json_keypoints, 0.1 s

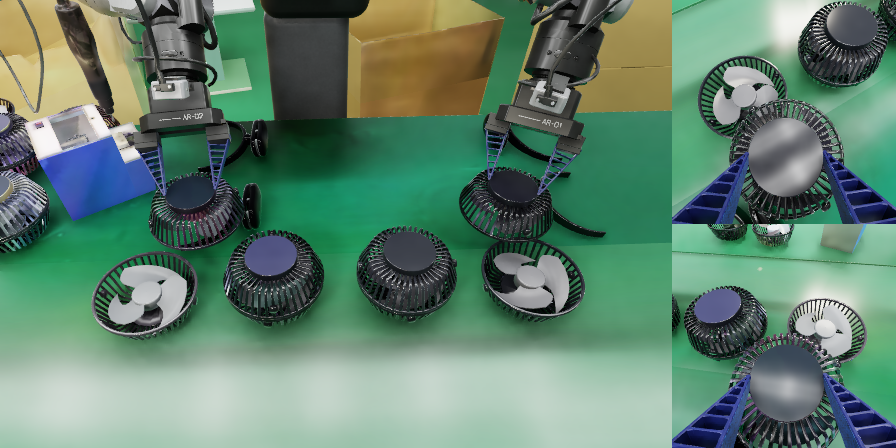R 444 -193 133, 79 12 -60, 15 -99 0, 72. L 446 299 128, 55 -31 -78, -49 -87 1, 73. Camera 983 5 610, -69 3 -72, 4 100 0
{"right": {"points": [348.9, -207.4, 205.0, 436.9, -147.6, 132.9, 450.8, -238.8, 133.1]}, "left": {"points": [379.8, 337.0, 220.9, 422.9, 258.8, 128.2, 468.3, 340.1, 127.5]}}

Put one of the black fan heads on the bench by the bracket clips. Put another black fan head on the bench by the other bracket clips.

{"right": {"points": [321.8, -202.9, 204.7, 402.6, -136.8, 133.3, 425.4, -213.3, 132.9]}, "left": {"points": [348.4, 332.8, 218.9, 394.8, 260.9, 125.8, 433.7, 330.6, 125.5]}}
